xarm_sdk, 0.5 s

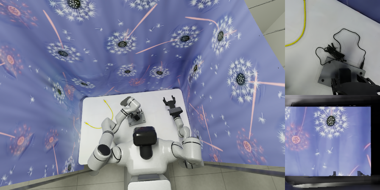R 428 -233 157, 95 15 -26, 15 -99 0, 66. L 319 60 84, 1 0 -100, 51 -86 1, 58. Camera -23 15 1324, 39 -2 -92, -8 -100 -1
right.set_servo_cartesian([427.8, -233.3, 157.1, 179.8, -74.6, 9.1])
right.set_gripper_position(850)
left.set_servo_cartesian([318.7, 59.8, 83.6, 179.5, -0.3, 30.5])
left.set_gripper_position(755)

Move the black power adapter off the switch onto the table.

left.set_servo_cartesian([315.7, 58.6, 56.2, 179.6, -0.2, 30.6])
left.set_gripper_position(751)
